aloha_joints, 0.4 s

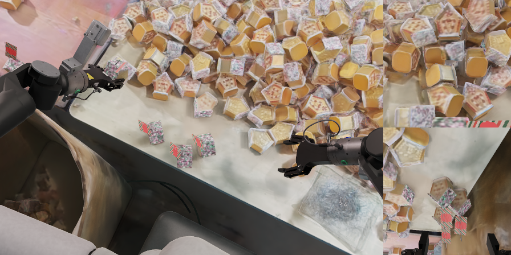R joints 102 42 -117 -90 -126 -14 -55, 411 -51 211, -12 58 -81, -98 -20 0, 65. L joints -22 103 49 -106 -90 24 -6, 415 456 179, 58 -12 -80, -21 -98 -1, 46. Camera 106 55 1101, 28 14 -95, 45 -89 0
[-0.384, 1.796, 0.855, -1.853, -1.576, 0.416, -0.099, 0.66, 1.780, 0.738, -2.039, -1.574, -2.203, -0.246, -0.964, 0.92]

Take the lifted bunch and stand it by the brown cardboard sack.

[-0.405, 1.750, 0.889, -1.838, -1.810, 0.372, 0.207, 0.02, 1.780, 0.738, -2.039, -1.574, -2.204, -0.245, -0.964, 0.93]
